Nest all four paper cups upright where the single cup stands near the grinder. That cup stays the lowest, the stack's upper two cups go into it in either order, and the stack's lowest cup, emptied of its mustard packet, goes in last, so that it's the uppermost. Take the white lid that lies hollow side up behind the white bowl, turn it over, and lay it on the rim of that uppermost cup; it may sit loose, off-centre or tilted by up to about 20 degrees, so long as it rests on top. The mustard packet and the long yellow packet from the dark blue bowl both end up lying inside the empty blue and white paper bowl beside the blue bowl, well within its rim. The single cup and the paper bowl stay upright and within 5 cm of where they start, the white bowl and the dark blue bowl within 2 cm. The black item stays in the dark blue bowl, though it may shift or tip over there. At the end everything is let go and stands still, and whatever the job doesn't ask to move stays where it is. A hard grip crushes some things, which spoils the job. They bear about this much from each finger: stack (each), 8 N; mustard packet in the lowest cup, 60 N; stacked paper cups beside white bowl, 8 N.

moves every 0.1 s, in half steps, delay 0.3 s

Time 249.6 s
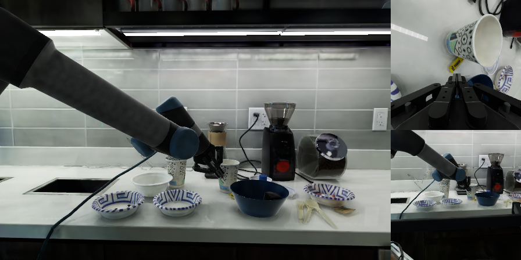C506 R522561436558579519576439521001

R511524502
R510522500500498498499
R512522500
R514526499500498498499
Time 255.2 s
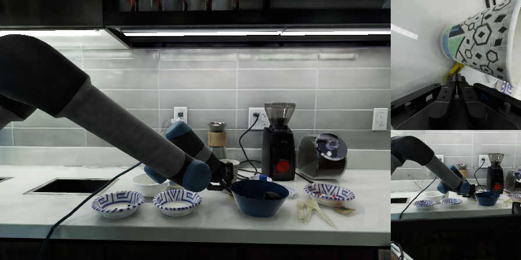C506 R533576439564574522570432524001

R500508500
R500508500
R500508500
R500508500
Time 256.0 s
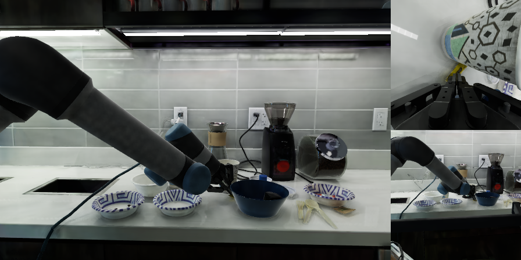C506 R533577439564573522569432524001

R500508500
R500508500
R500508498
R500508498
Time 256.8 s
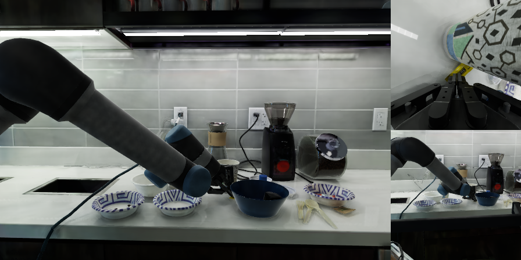C506 R533579439564573522569432524001

R498504500
R498504500
R498504500
R498504500
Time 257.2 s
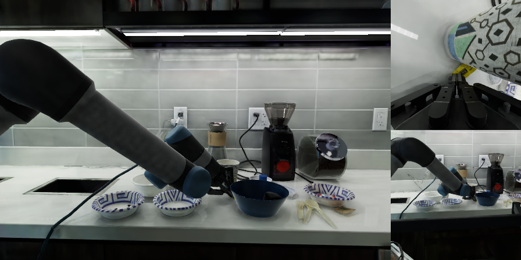C506 R533579439564573522569432524001

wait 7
R500502500
R500504500
R500504500
R500504500
R490504490500502502499
R482504481499506504499
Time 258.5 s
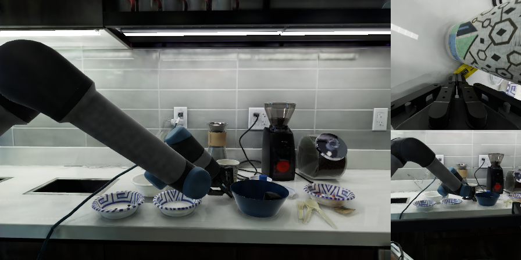C506 R533580439564573522569432524001

R485504483499504504499
R500500500500500500499
R500500500500500500499
R518498519
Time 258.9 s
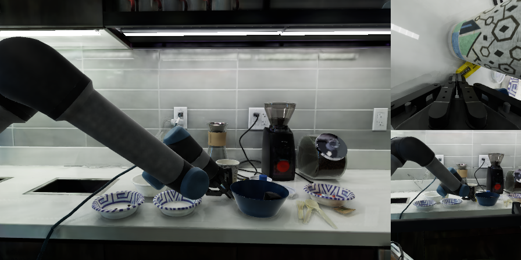C506 R532580438564573522570432523001

R510500512
R513500514
R506500509
R505500507
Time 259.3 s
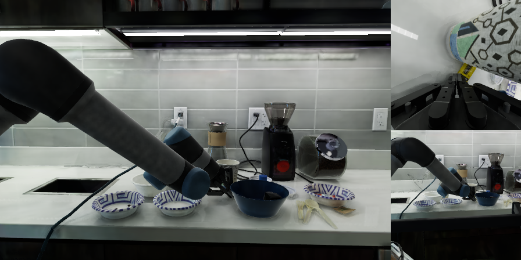C506 R533580439565573522569432523001

hold
R505500507
hold
hold
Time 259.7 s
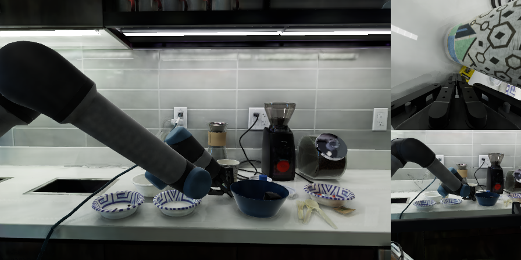C506 R534580440565573522569432523001

hold
hold
R485474495
R468450490
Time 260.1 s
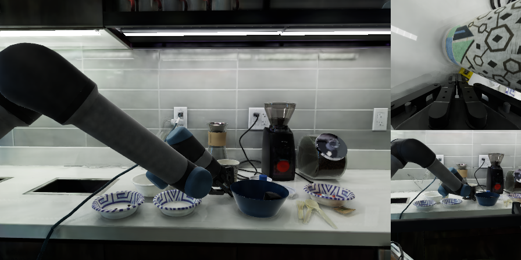C506 R534580441565573522569432523001

R448412485500498512514
R441392487502494522509
R439374491504492532519
R444376494504492534508
R469400508503492540512
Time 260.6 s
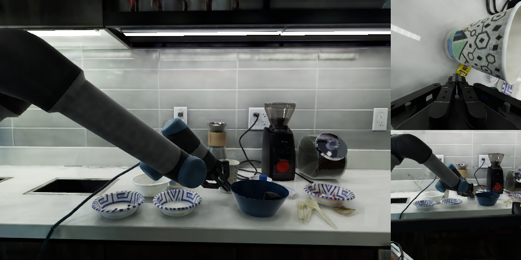C506 R528571439561576522572435524007

R491424518504490542505
R510452522505492536500
R513468518505494526500
R515482514503496518500
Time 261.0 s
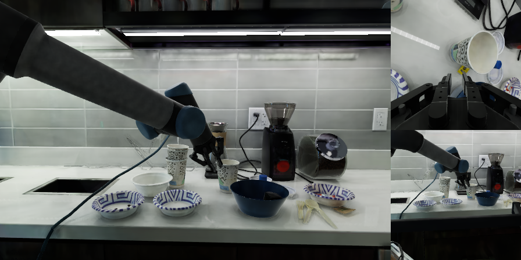C506 R519554439540588526584453528021

R514484512501496516500
R512486508501498514500
R512486508503498514500
R509488506502498512500
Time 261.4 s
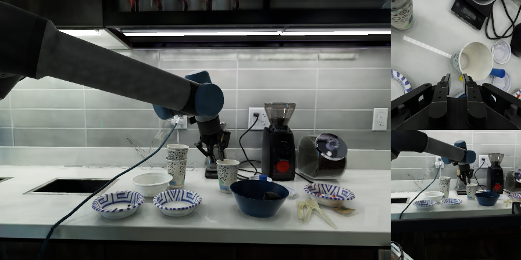C506 R520549443524593529589467531022

R512488508502498512500
R509488506500498510500
R511488506502498510500
R509490504502498510500
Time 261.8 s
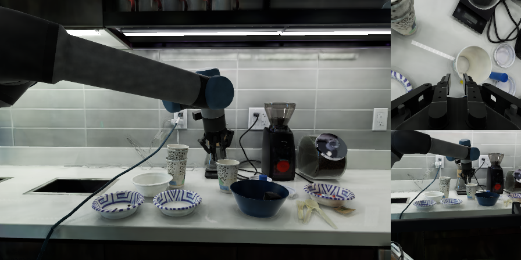C506 R521548445516594530591474532022

R509490502501498508500
R507490503501498506500
R509490502501498506500
R508492500
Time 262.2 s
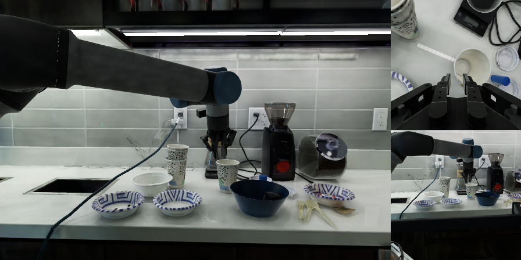C506 R522547446509595531592480533022

R508492500501500504500
R506492501501500504500
R506492501
R506492501501500506500
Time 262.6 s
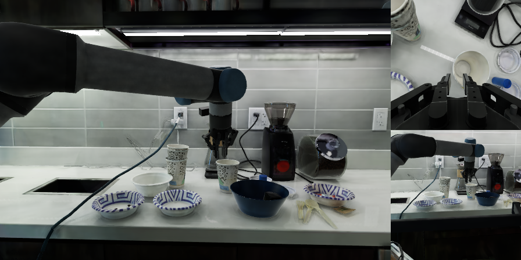C506 R522546447505595531593484534022

R506492501
R509490502501500506500
R506492501501498504500
R506490501501498506500
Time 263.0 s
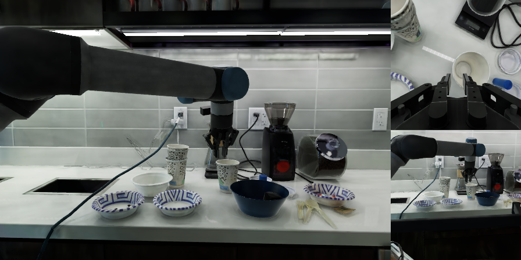C506 R523546448502595531593487535022

R506492501
R508492500501500506500
R506494499
R506492499
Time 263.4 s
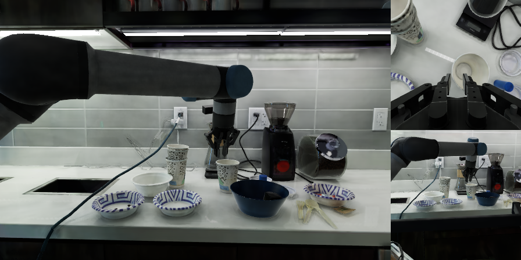C506 R523545449499595531593490536022

R504494497
R504492497
R504494497
R504492497
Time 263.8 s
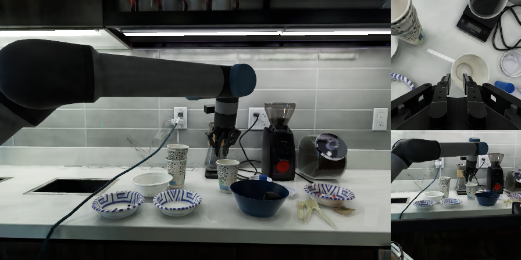C506 R524545449496595531593492536022

R502494498
hold
hold
hold
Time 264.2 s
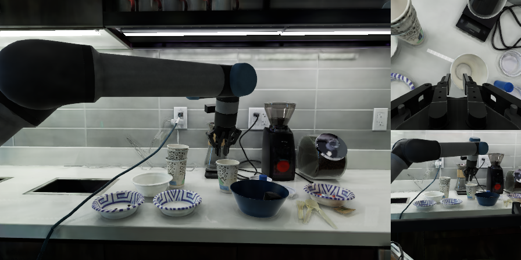C506 R524545449496595531593492536022

hold
R496508503
R493520505
R489530508
R487524508502500498500
R487526508
R489528508
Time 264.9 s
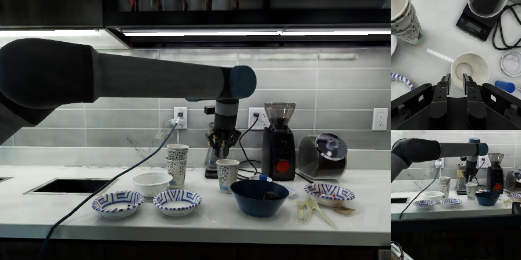C506 R524547449496595532593492536022

R490532510
R490528510
R489532508
R491536508
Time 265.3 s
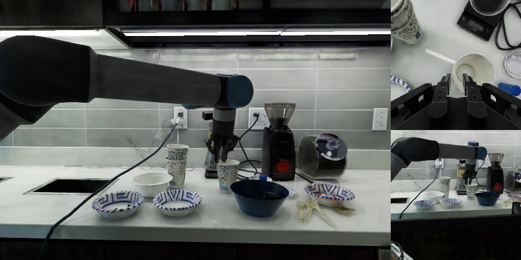C506 R523551450497595532593491535022

R494540509
R494532509
R495524507
R494516503
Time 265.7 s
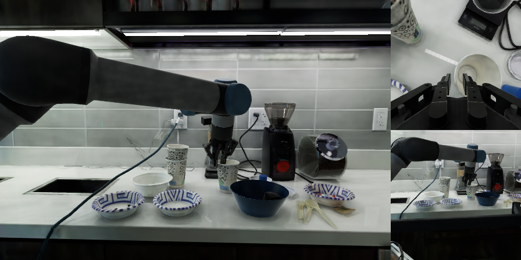C506 R522556451498594533593490535022

R494512503498500500487
R494510503498500500487
R497508505498500500487
R497508505
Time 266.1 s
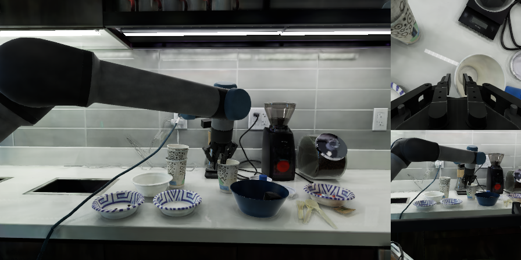C506 R521558451498594533593490535022

R496506503
R498504500
hold
hold
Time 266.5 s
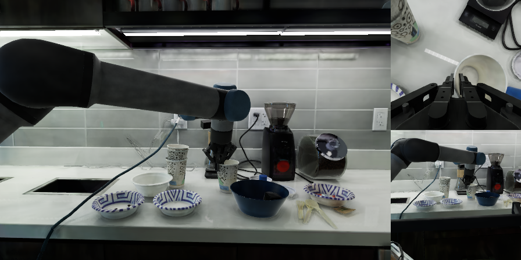C506 R521559451497595532593491535009

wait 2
R500500500505500485500
R500500500513500471500
R496496499517500458500
R496490499517500458500
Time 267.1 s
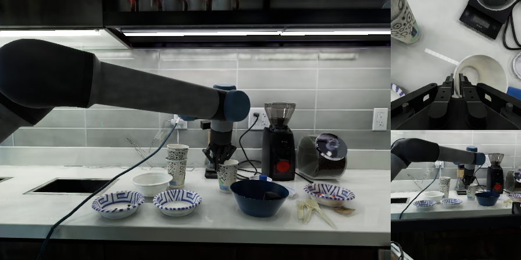C506 R521559451497595532593491535009

R494486499512500467500
R496482499508500478500
R492476510504500489500
R485474519
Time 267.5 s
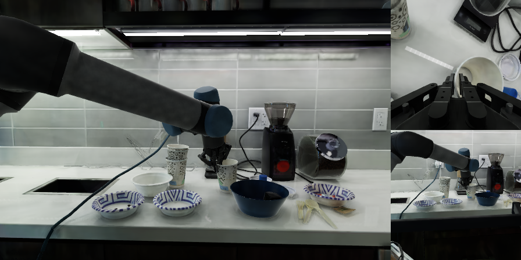C506 R521560451519589540588466533009

R483480528498500502500
R485486529498500509500
R489492527498500509500
R491500526498500511500
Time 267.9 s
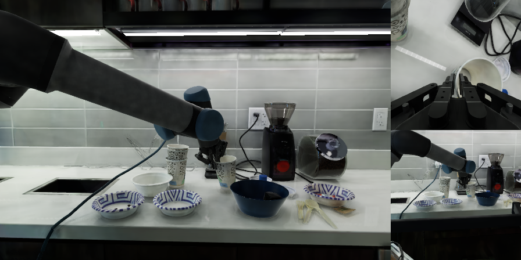C506 R519557453525587542585459532009

R489506527496500511500
R493506520498500509500
R496510511497498507500
R500516502497498507500
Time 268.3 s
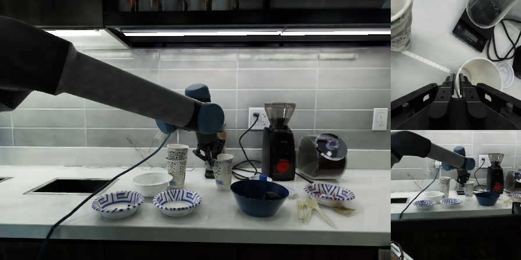C506 R517556458520589541588465533009

R500516500492500520500
R500512498488500533500
R502504498491500526513
R504502497496500511513
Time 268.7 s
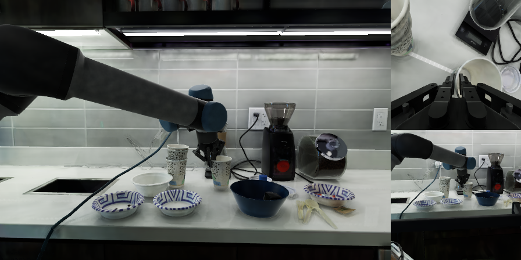C506 R516558460515591539589471534009

R504502497500502500513
R504498497
hold
hold
